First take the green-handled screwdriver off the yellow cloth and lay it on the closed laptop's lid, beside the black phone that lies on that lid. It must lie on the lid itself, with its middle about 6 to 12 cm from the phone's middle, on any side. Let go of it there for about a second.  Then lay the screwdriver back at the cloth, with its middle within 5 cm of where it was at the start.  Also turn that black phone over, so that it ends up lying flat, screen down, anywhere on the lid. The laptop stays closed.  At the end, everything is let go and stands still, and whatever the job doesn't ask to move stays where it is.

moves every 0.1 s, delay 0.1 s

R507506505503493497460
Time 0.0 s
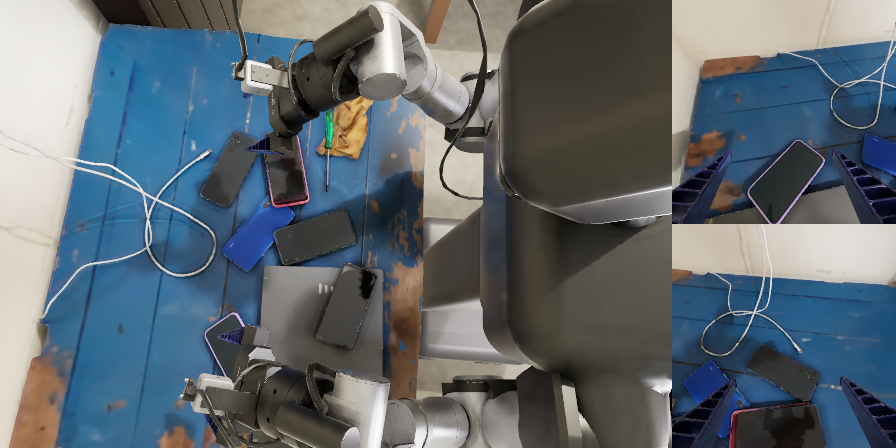C577 R461681338420559492490500599104e567675344 L452681231420558518522500598104e558677213

R514512509506486495460
R517516516507485494460e510488549
R517517515507485493464e510485549
R517517516508485493476
R517516514507484493490
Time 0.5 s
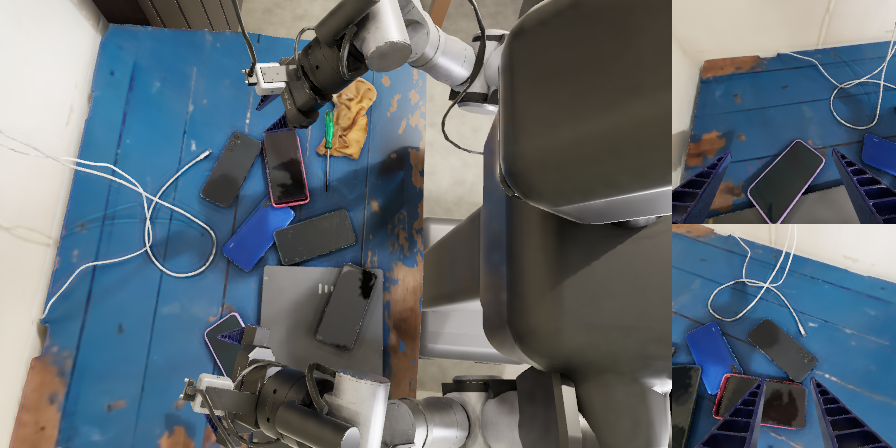C577 R469688342431568477461492592037e570670360 L452681231420558518522500598104e558677213

R518516514507485493500
R517516515507485493500
R517516514507484493500
R517515515507485494500
R517515514507485494500
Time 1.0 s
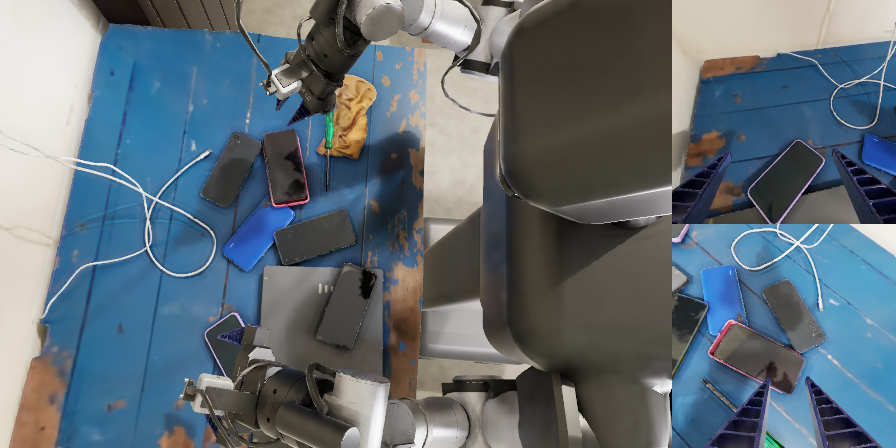C577 R478696348448579468434487574036e571664372 L452681231420558518522500598104e558677213

R518516514507485493500e500481525
R518516513507484493500e499479525
R518516513507484493500
R518516512507484493500
R516515512507484493500
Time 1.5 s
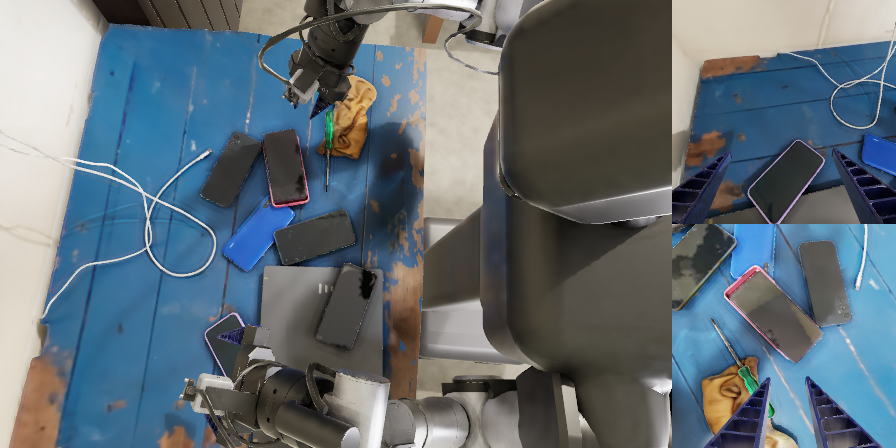C577 R488703354468588466414488549036e571655382 L452681231420558518522500598104e558677213

R517515513507484493500e495476520
R517514513507484494500e495473522
R516514513507486494500
R513512509505488495500
R511509507504490496500e494482511
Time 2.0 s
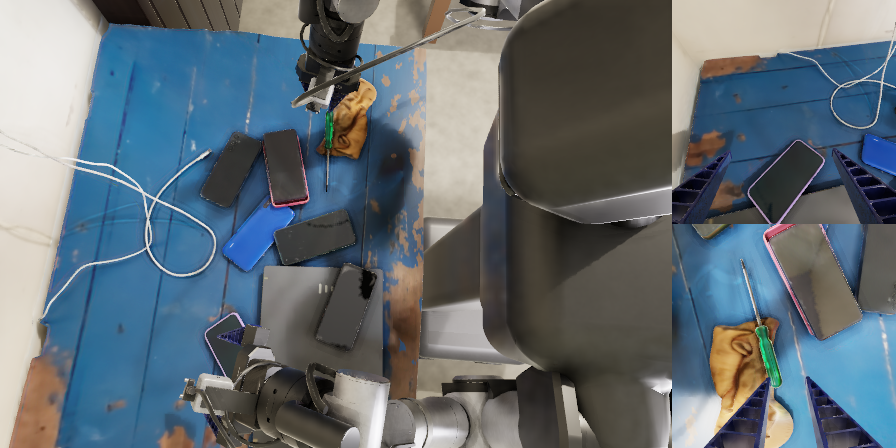C577 R496710360487595470403494523036e568646389 L452681231420558518522500598104e558677213

R506505505502495497500e495481512
R505504505503496498500
R505504504503495498500
R505504504502494498500
R504504504502495498500e495486507
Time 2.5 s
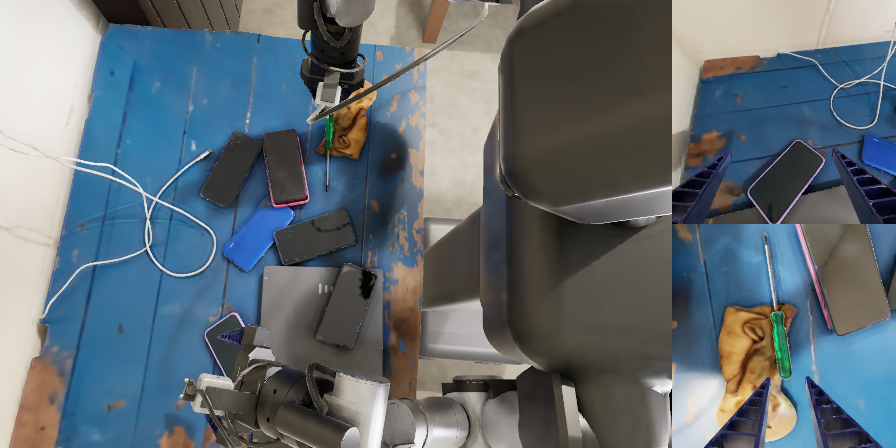C577 R499713362494596473401497512036e566641392 L452681231420558518522500598104e558677213

R505504504502496498500e495483508
R504503504502496498500
R504503503502496498500
R503502503
R501501502e499491504
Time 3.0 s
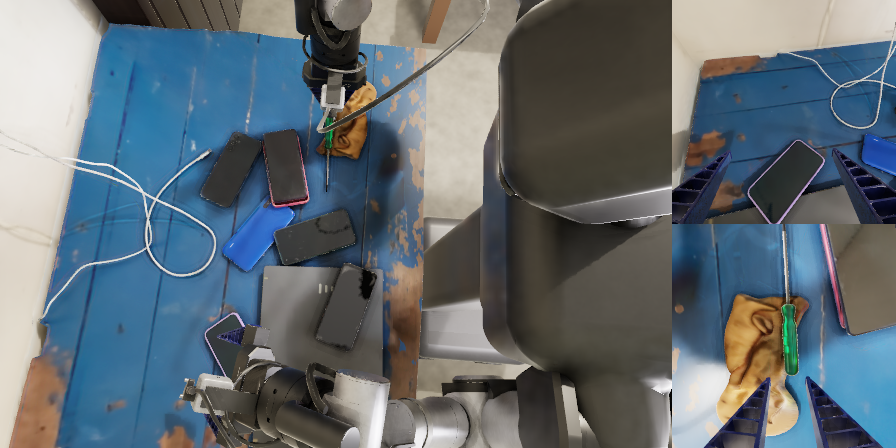C577 R501714363499597476400500506036e564637394 L452681231420558518522500598104e558677213

Re499491504
hold
hold
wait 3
R498506492499499500500
R496512484497499500500
